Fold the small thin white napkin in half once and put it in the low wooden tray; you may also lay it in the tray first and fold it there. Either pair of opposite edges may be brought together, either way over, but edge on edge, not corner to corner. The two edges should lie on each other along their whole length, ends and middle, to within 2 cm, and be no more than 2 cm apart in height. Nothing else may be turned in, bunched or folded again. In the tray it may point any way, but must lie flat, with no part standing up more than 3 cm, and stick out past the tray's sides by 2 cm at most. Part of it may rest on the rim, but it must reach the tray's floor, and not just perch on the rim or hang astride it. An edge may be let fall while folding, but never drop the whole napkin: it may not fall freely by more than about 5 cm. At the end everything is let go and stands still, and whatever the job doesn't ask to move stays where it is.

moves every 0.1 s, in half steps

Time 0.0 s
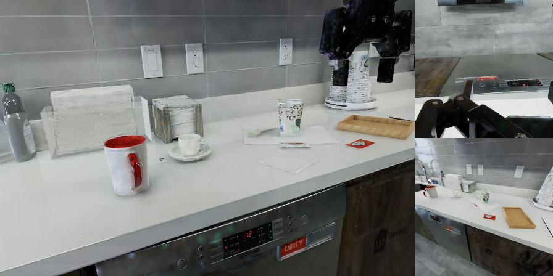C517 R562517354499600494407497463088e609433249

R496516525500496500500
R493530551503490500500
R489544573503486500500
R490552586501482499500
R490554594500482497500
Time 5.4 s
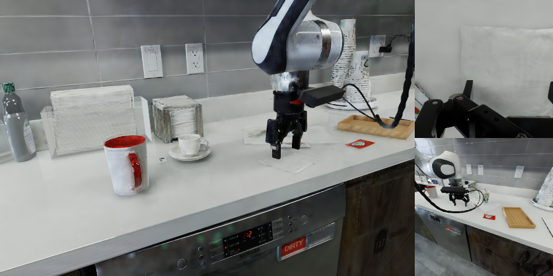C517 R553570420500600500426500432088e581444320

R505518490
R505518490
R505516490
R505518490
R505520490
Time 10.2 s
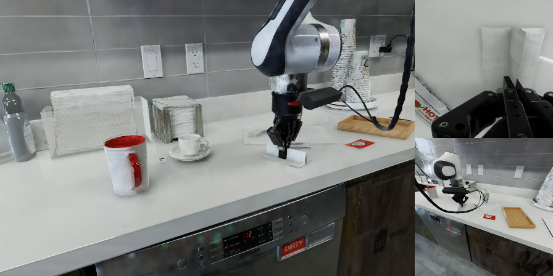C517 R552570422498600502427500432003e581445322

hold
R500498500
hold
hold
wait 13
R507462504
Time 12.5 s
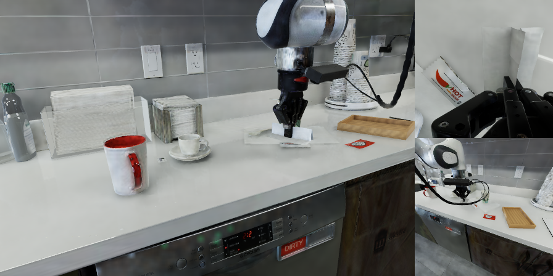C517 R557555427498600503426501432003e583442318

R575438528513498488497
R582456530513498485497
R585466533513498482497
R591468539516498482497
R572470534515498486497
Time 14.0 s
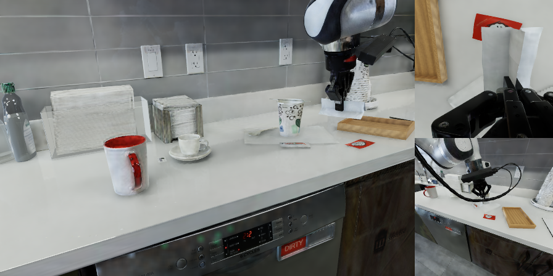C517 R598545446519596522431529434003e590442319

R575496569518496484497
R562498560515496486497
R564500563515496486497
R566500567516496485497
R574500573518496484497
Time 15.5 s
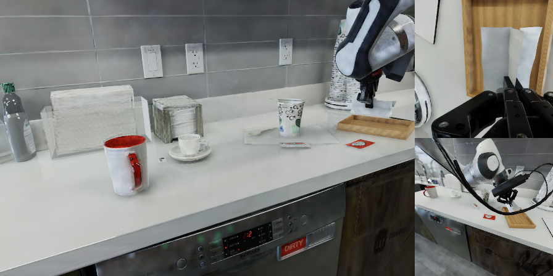C517 R635550473538583541441555441003e594457337

R564500572516496485497
R571498579519496485497
R560498567516496488497
R563500570517494486497
R565500573516494485497
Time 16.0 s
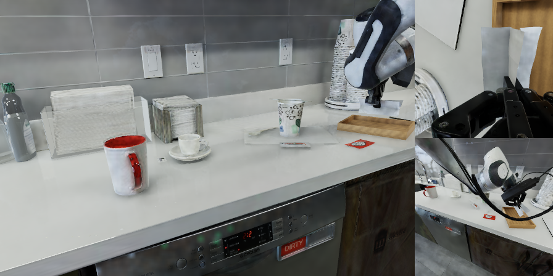C517 R646552482543578546445563445003e596466344

R574498579518494484497
R560498570516494485497
R558506569517494486497
R553512566517494486497
R549514564516496488497
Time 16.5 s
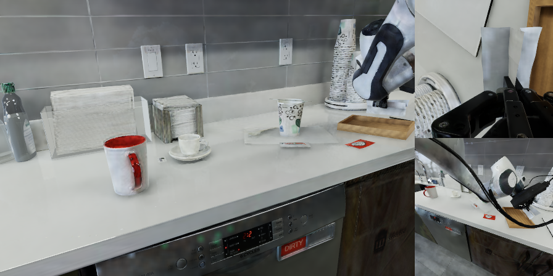C517 R657555490547572551450570448003e600476349

R541510555515496489497
R528512548514496492497
R520512542513496493497
R514510536512498495497
R513508532513500496497
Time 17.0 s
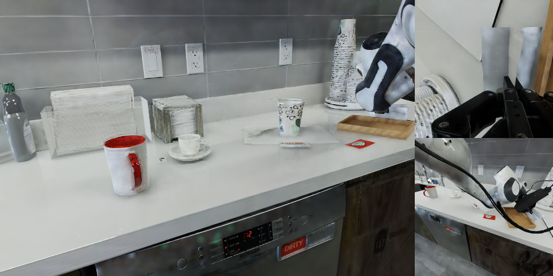C517 R662560495550569553454573449003e603485353

R512504527513500496497
R512504524513500499497
R512504524513500499497
R512502524513500499497
R511498523513500499497
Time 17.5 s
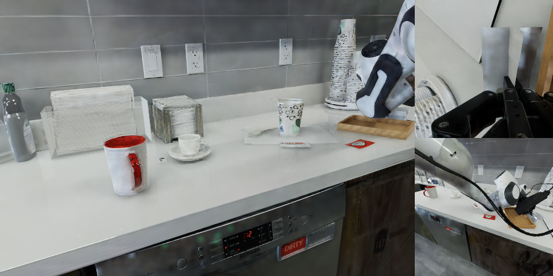C517 R663563497550567554456574449003e604490354

R508494520511500500497
R508490517511500500497
R507486516511500500497
R505486514511502500497
R505486514510502502497
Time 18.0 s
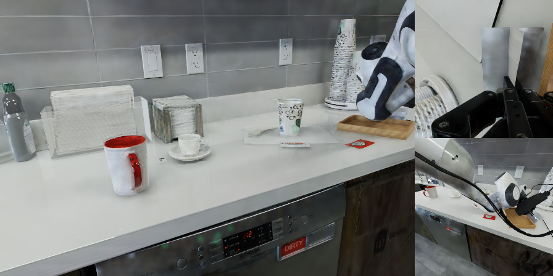C517 R663563498551566556456575451003e604491354

R505490512508500500497
R504494507
R503498503
hold
hold
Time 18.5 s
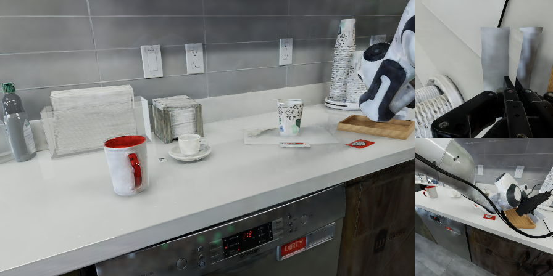C517 R664562499551564558456577453003e605492355

hold
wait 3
R482502481
R469504464499502501497
R452502443
R443496424
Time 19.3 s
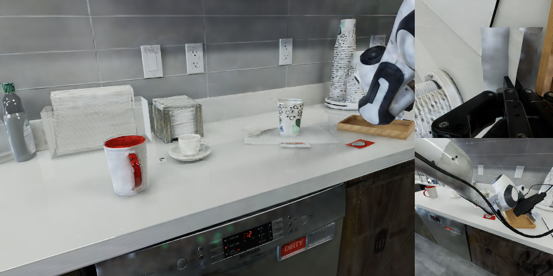C517 R660564498550563559457578454003e601490354

R441490413494504503497
R446490410493506504497
R460496419493506507497
R469504425491506508497
R477510431490504510497
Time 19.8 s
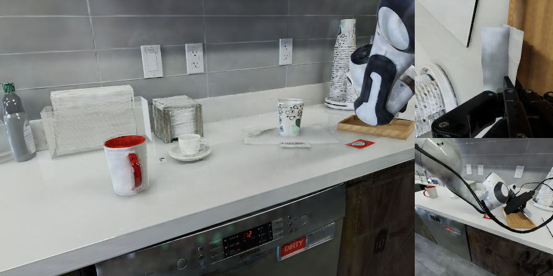C517 R651563490550564558456577453003e592482351

R481510436490504510497
R486506447491502508497
R485504454491502508497
R482504457491502508497
R480506458491502508497
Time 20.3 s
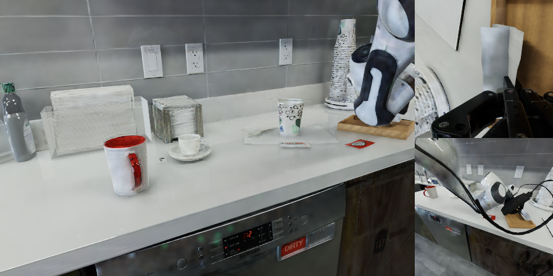C517 R649565486549567556454574452003e590478350

R479506457491500508497
R479506457490500507497
R482504457491500505497
R486500461491500505497
R488498467493500504497
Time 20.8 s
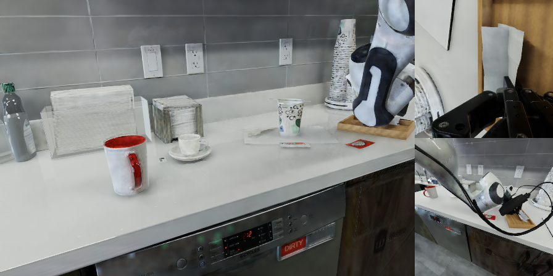C517 R647566484548569555452573451003e590477349

R491496470493500504497
R492496471494500503497
R492496471494500503497
R494496473494500503497
R495496474494500503497
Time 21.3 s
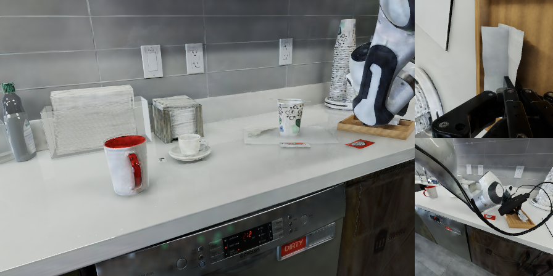C517 R646566482547569554451572451003e590475348

R496498479
R499500484
R500502492
R503504497
R504504502
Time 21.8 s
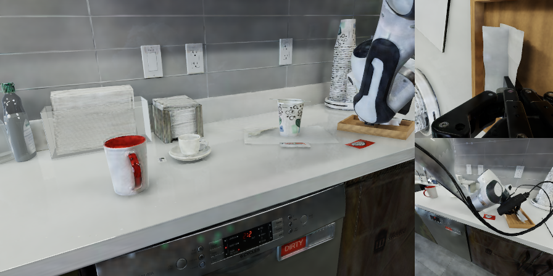C517 R646566480546571553451570449003e590472347

R504502504
R503502506
R503500506
R501500507
R501500507
R501500507
R501500507
R501500507
R503502506
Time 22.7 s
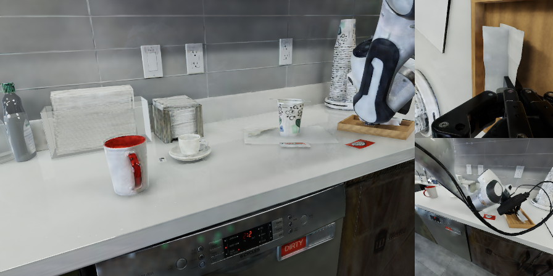C517 R646565480547571553451570449003e590472347

R501502504
R501504504
R503504503
R503504503
R503502503
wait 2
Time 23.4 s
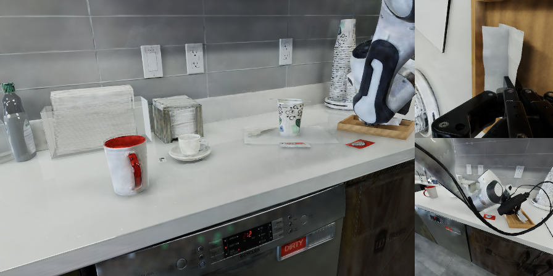C517 R646566480547571553451571449003e590473347

hold
hold
hold
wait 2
R499500499500500500514
R499498499500500500513
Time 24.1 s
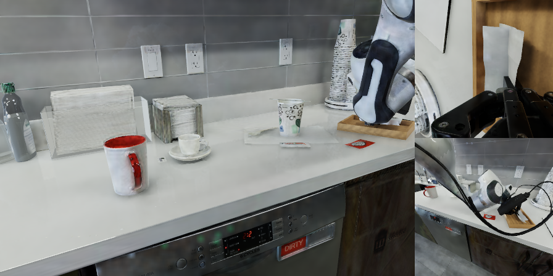C517 R646566480547571553451571449005e590473347

R486492485500500500513
R473486474500500500510
R463478461499500501500
R457468448497502503500
R458448441485504514512
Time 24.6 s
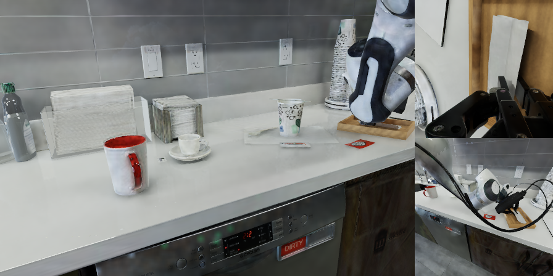C517 R642564479547571553451570448017e588470346

R464430438474508522512
R469410441464506531538
R473396448461500534529
R477390458461496537540
R479394465462496535540
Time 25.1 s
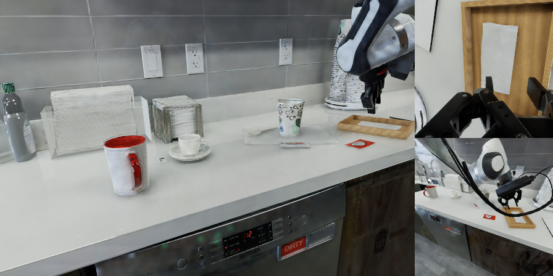C517 R637549471533588533437547438051e596458338

R482432475474496525540
R486466488485496514533
R490496493493496507524
R490510493494498503515
R495510494496498501505
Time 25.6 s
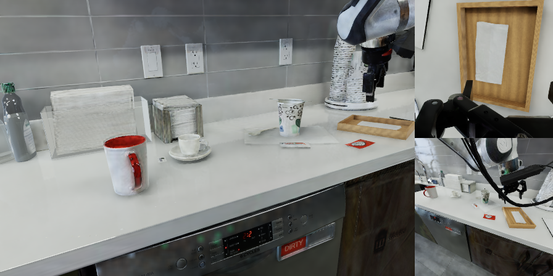C517 R635542469525593526435536434088e600456337

R499506496
R500504497
hold
hold
hold
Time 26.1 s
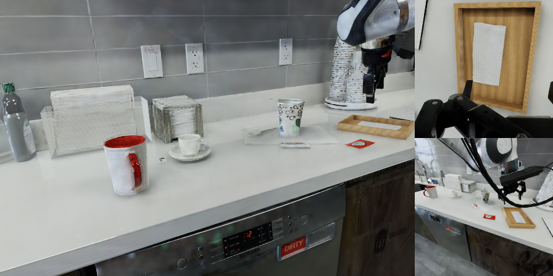C517 R635543469525594525435535433088e600456337

hold
hold
hold
hold
hold
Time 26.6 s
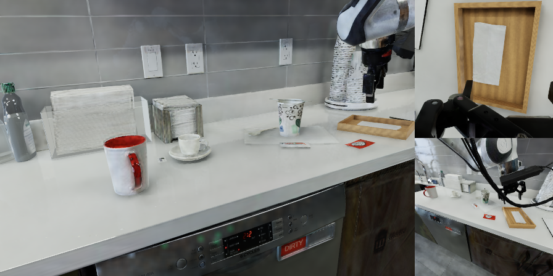C517 R635543469525594525435535433088e600456337

hold
hold
hold
hold
hold
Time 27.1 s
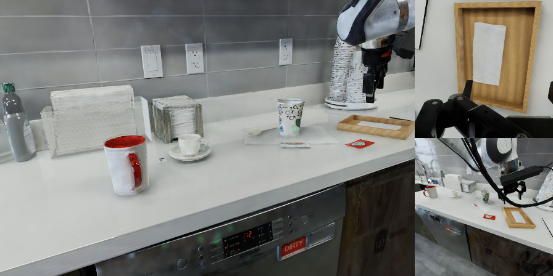C517 R635543469525594525435535433088e600456337

done
